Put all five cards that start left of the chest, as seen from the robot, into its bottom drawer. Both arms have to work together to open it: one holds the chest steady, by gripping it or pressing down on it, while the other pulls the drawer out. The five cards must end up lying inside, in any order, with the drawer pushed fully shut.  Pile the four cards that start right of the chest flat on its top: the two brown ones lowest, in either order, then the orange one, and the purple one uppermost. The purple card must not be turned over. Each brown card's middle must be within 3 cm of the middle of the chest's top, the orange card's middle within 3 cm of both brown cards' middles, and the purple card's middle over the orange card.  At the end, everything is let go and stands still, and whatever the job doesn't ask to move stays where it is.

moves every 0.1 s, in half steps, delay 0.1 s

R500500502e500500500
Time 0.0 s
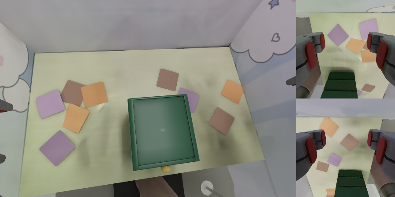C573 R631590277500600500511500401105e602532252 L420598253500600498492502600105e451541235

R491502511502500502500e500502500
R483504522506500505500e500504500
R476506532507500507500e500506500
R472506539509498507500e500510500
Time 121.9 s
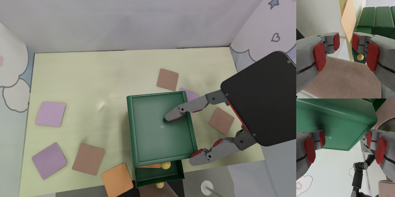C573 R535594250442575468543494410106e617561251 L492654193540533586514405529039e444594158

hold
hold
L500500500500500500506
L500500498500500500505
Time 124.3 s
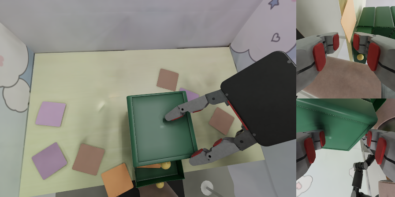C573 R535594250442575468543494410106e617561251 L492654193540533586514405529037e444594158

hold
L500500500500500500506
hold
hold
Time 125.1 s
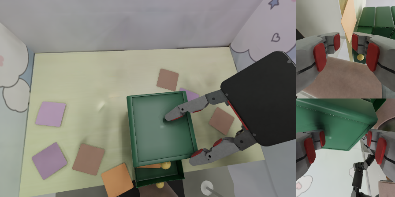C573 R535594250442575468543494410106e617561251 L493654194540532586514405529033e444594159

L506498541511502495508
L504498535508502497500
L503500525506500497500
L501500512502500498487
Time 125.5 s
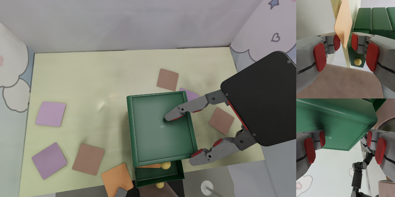C573 R535594250442575468543494410106e617561251 L494654202541525588511403522036e443594160

L500496504500500500488
L500498500500500500496
L500498500500500500488
hold
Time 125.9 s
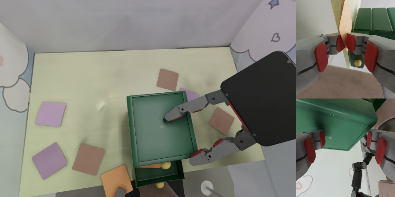C573 R535594250442575468543494410106e617561251 L493654203541525588511403522010e443594161

L500498500
L500490502
L500482504502500500505
L497476506500496500500
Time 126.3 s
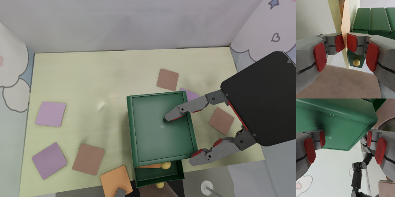C573 R535594250442575468543494410106e617561251 L494652203541524588511403522008e443594162

L495472506498492502505
L497478508498492502505
L499484506498492500500
L500492504
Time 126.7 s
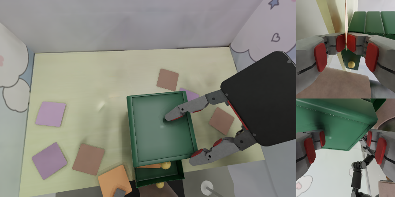C573 R535594250442575468543494410106e617561251 L493647204537525589510403523009e445594165

hold
hold
hold
L498486498502504500500
L496472498502506498500
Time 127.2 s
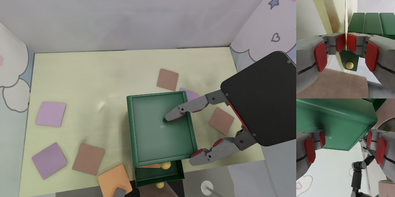C573 R535594250442575468543494410106e617561251 L493646205536525590509403523009e446594166

L502454498503508490500
L510438499506510485500
L538444506496518479500
L563452515486524478500
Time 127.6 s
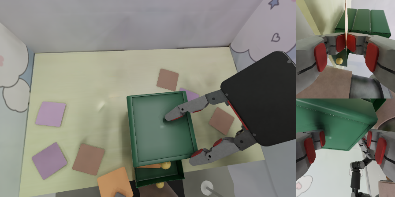C573 R535594250442575468543494410106e617561251 L495635204544520587503402521009e445594171

L558464518483522486500
L550478518483520494500
L541486514480520502500
L537484512479518506500
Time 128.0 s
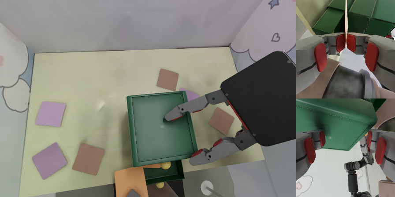C573 R535594250442575468543494410106e617561251 L507628207560527576499406534009e449591188

L535484510479516506500
L533486510477518506500e507458581
L537486510475518507500e504442591
L539486510471516507500
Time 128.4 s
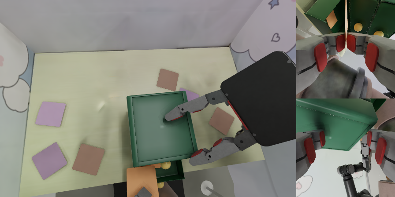C573 R535594250442575468543494410106e617561251 L515625208568542560509414550009e453581206

L537492512472514503500
L534498516474510501500
L523510527476502501500
L515520532475496503500
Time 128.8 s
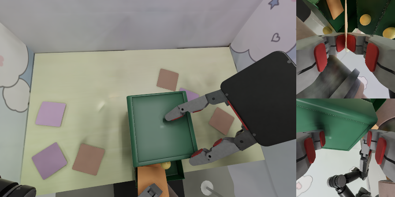C573 R535594250442575468543494410106e617561251 L523625210571556543516428567009e453562225

L505530545481492506500
L498540554487490509500e460434536
L497534548497494510500e466466520
L496526538505498511500
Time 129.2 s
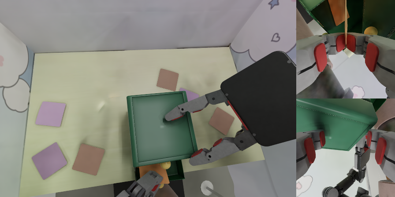C573 R535594250442575468543494410106e617561251 L524633218566565538516439577009e448546235

L496520522507502509500
L499510512506502505500
L497506506e484508502
Le482508502
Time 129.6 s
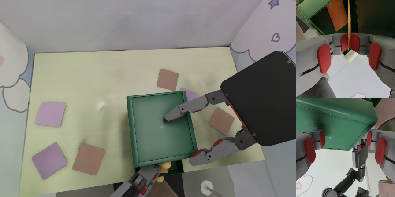C573 R535594250442575468543494410106e617561251 L524636223563566540519436575010e447544236

hold
hold
hold
L501500494
L501500488
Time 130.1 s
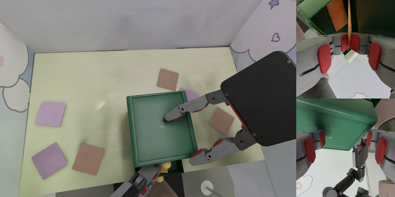C573 R535594250442575468543494410106e617561251 L524636223563566541519436575010e446545235

L500502482
L502502478e495532491
L503502476e493534489
L500502478
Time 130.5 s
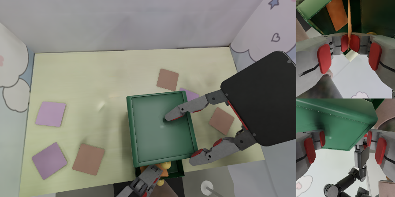C573 R535594250442575468543494410106e617561251 L524636220563566541519436574009e446550234

L502502480
L502502484
L499502490
L498502496
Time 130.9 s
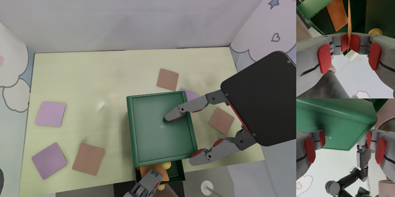C573 R535594250442575468543494410106e617561251 L525636216563566541519436575010e447555232

hold
hold
L500494504
L501488510
L499486510
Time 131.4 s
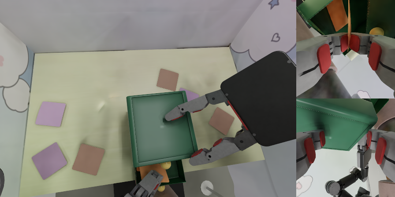C573 R535594250442575468543494410106e617561251 L525635216563566540519437575009e447554232

L499484508
L500490514498500498500
L501496524494498495500e460476516
L497506530500496500500e469496507
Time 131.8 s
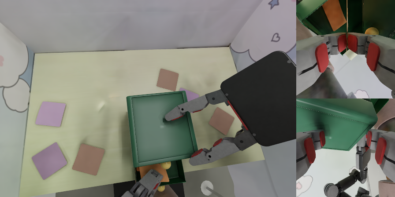C573 R535594250442575468543494410106e617561251 L525633218564567539519438576009e445550234

L493516531508496505500
L496514516508498505500
L497508508506500503500
L500504502
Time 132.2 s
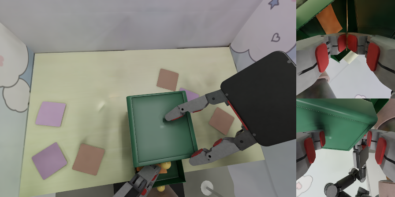C573 R535594250442575468543494410106e617561251 L523635223561566543519435574009e443550234

hold
hold
hold
L500502500500500500516
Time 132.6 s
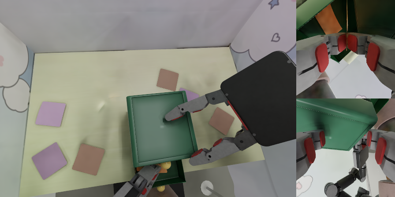C573 R535594250442575468543494410106e617561251 L524636223561566543519435573009e443551234

L500502500500500500516
hold
hold
L492492495500498498500
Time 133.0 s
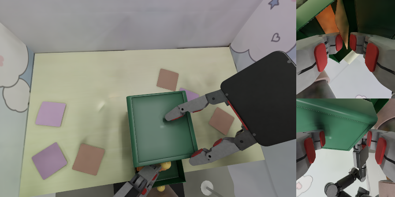C573 R535594250442575468543494410106e617561251 L524636223561566543519435573022e443552234

L485482488502498496500e483526490
L478476483503498494500e479534486
L472474479503498492500
L476476481503500494500
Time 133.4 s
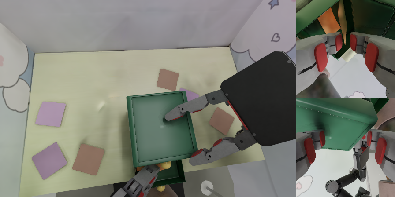C573 R535594250442575468543494410106e617561251 L520631221563563546515432572023e441556232

L480482482501500494500
L489490491
L496500496
hold
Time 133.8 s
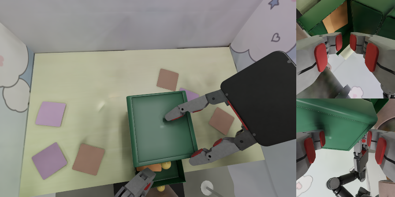C573 R535594250442575468543494410106e617561251 L517628219565560546513431571024e439561230

hold
hold
hold
hold
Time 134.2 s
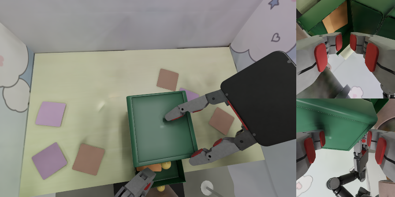C573 R535594250442575468543494410106e617561251 L517628219565560546513431571024e439561230

hold
hold
hold
hold
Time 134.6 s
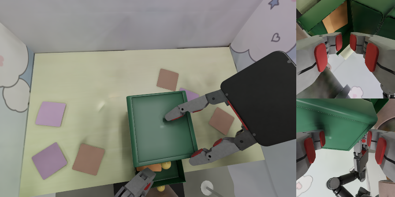C573 R535594250442575468543494410106e617561251 L517628219565560547513431571024e439561230

hold
hold
hold
hold
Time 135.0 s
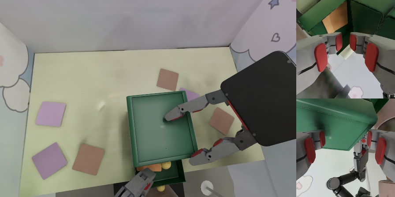C573 R535594250442575468543494410106e617561251 L517628219565560547513431571024e439561230

hold
hold
hold
hold
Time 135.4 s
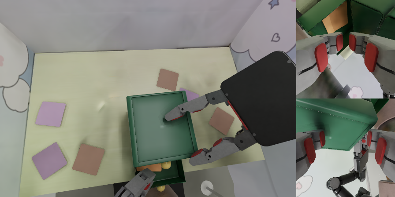C573 R535594250442575468543494410106e617561251 L517628219565560547513431571023e439561230

hold
hold
hold
hold
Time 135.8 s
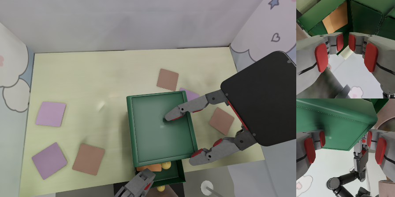C573 R535594250442575468543494410106e617561251 L517628219565560547513431571023e439561230

hold
hold
hold
hold
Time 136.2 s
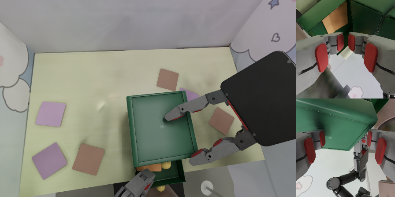C573 R535594250442575468543494410106e617561251 L517628219565560547513431571022e439561230

hold
hold
hold
hold
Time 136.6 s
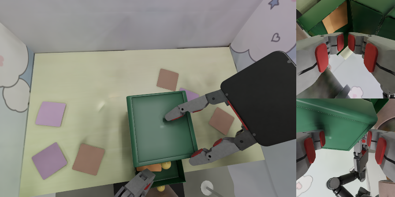C573 R535594250442575468543494410106e617561251 L517628219565560547513431571021e439561230

hold
hold
hold
L492496497500496500519
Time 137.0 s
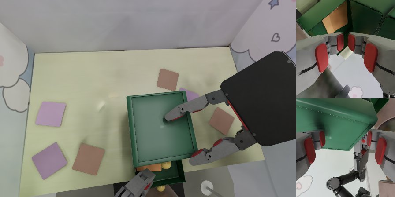C573 R535594250442575468543494410106e617561251 L517628219565560547513431571020e439562229

L485490492500492498520
L469490493506488503500
L452494497511484509505
L428510510510474517500
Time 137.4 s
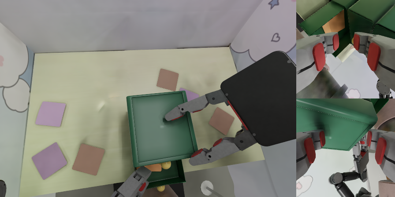C573 R535594250442575468543494410106e617561251 L511626219560559554508428569039e440571222

L409526522508464523500
L406536528504458523508
L408544532500454520500e479548435
L410542536502450516500e480540442
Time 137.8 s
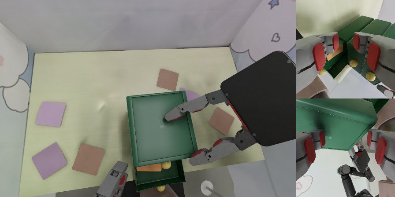C573 R535594250442575468543494410106e617561251 L492632225532563570501425567038e441585206

L410538536507448513500
L412530533509450509507
L412526531511450507500
L409524526506458515500
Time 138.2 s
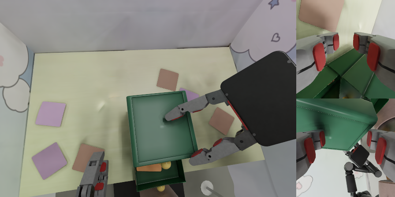C573 R535594250442575468543494410106e617561251 L472639233498560580484421559037e438591197

L405524522500464522500
L442514514493476513506
L477506506488486503500
L494502503492494499500
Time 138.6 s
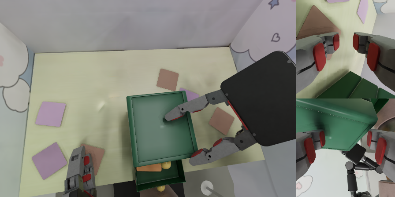C573 R535594250442575468543494410106e617561251 L457643236473560575479420557035e438593194

L500500502498498500506
L500500500500500500506e495504491
Le495504491
hold
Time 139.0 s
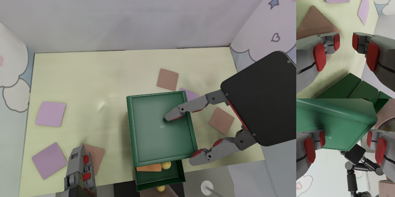C573 R535594250442575468543494410106e617561251 L456643237472562573478422558034e437593195

L500500500500500500508
hold
hold
hold
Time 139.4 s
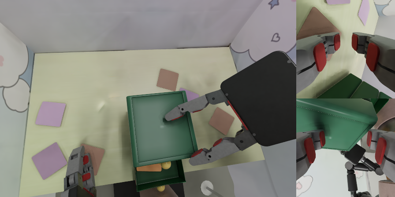C573 R535594250442575468543494410106e617561251 L456643237472562573478422558034e437593195

L500500500500500500507
hold
hold
hold
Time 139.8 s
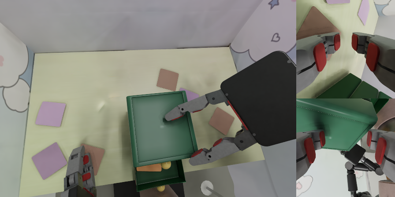C573 R535594250442575468543494410106e617561251 L456643237472562573478422558035e437593195

L500500500500500500506
hold
hold
L500500500500500500507
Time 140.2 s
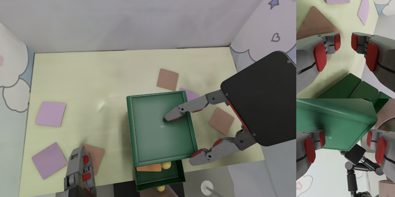C573 R535594250442575468543494410106e617561251 L456643237472562573478422558036e437593195

L500500500500500500506
hold
hold
L500500500500500500507
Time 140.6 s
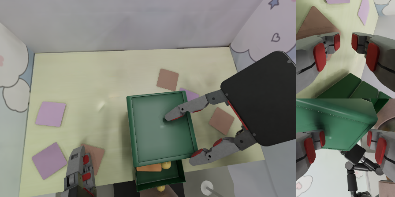C573 R535594250442575468543494410106e617561251 L456643237472562573478422558037e437593195

hold
hold
hold
L500500500500500500508
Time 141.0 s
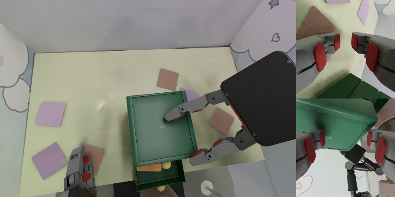C573 R535594250442575468543494410106e617561251 L456643237472562573478422558037e437593195

hold
hold
hold
L500500500500500500506
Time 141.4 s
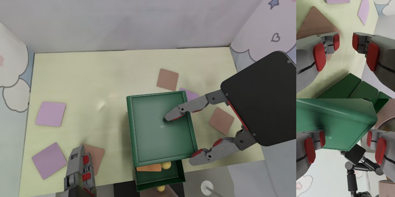C573 R535594250442575468543494410106e617561251 L456643237472562573478422558039e437593195

hold
hold
L500500500500500500507
L500500500500500500505
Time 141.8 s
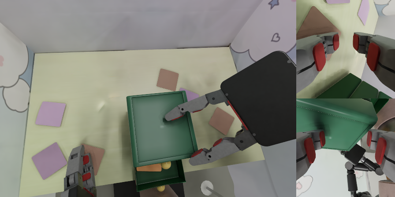C573 R535594250442575468543494410106e617561251 L456643237472562573478422558040e437593195

hold
hold
L500500502500500500507
hold
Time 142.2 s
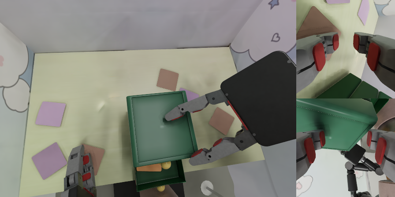C573 R535594250442575468543494410106e617561251 L456643237472562573478422558040e437593195

hold
L500500500500500500505
L500500500500500500506
hold
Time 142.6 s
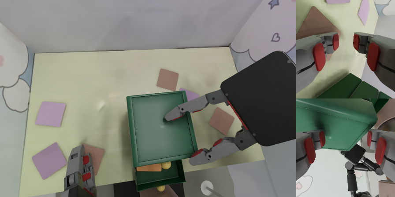C573 R535594250442575468543494410106e617561251 L456643237472562573478422558039e437593195

hold
L500500500500500500507
hold
hold
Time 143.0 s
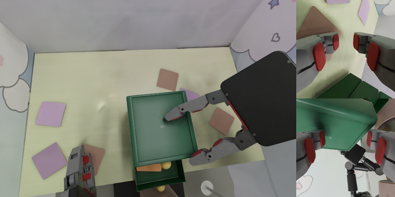C573 R535594250442575468543494410106e617561251 L456643237472562573478422558037e437593195

hold
L500500500500500500508
hold
hold
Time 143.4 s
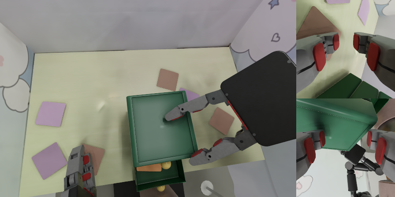C573 R535594250442575468543494410106e617561251 L456643237472562573478422558037e437593195

hold
L500500500500500500506
hold
hold
